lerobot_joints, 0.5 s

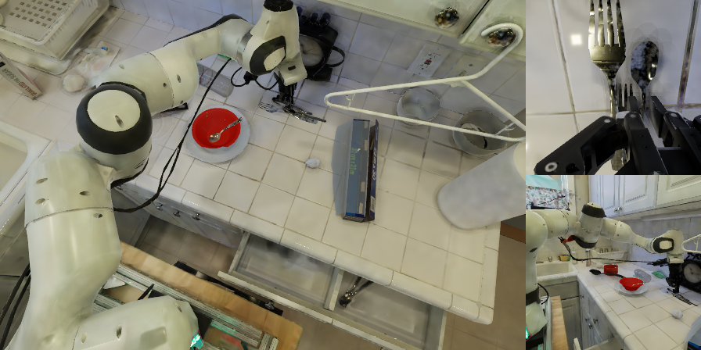R joints 42 82 -69 -72 66 112 69, 737 -20 22, 0 -16 -99, 100 -2 0, 16. Camera 166 -173 811, 35 15 -93, 40 -92 0
{"j1.pos": 41.8, "j2.pos": 81.8, "j3.pos": -69.1, "j4.pos": -72.5, "j5.pos": 65.8, "j6.pos": 111.8, "j7.pos": 69.3, "grip.pos": 19}

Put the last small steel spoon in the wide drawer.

{"j1.pos": 40.7, "j2.pos": 81.7, "j3.pos": -68.2, "j4.pos": -71.4, "j5.pos": 64.1, "j6.pos": 112.4, "j7.pos": 70.3, "grip.pos": 18}
